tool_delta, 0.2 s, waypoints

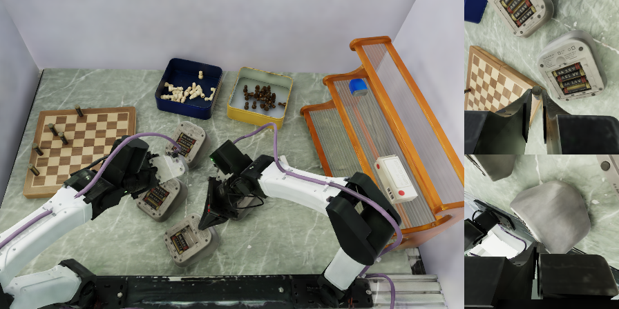R -30 886 328, -57 81 -12, 82 57 -10, 0. L -175 837 435, 32 73 60, 44 45 -78, 13. Camera 968, 4 86 51, 100 -5 0

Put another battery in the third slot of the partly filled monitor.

R501530504494501501500 L515544485476493548487
